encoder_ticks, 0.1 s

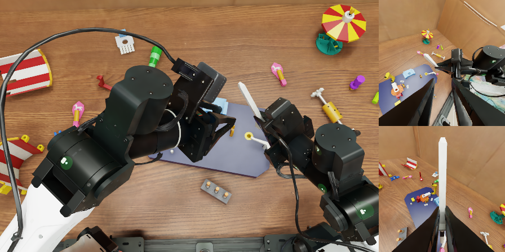R joints 22 42 43 -26 -10 -16, 256 -112 278, 75 50 -42, 62 -77 18, 9. L joints -42 70 89 -52 20 -14, 215 -20 396, 35 -78 -52, -72 -58 39, 32. Camera 30 36 886, 33 -1 -94, -2 -100 0
2303,2526,2533,1753,1931,1865,9,1569,2848,3062,1457,2279,1888,32

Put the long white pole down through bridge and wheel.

2341,2493,2571,1772,1908,1802,0,1569,2848,3062,1457,2279,1888,33
